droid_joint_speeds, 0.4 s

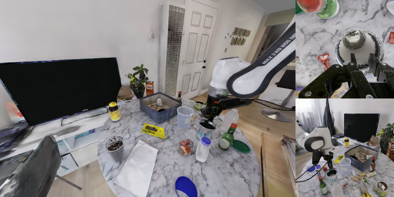R joints 8 0 -12 -155 -1 157 26, 404 -34 151, -1 -1 -100, 50 86 -2, 28. Camera 331 531 529, 65 -61 -45, -69 -72 -3

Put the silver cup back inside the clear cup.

[-0.01, 0.08, 0.01, 0.00, 0.05, 0.08, -0.04, 0.69]
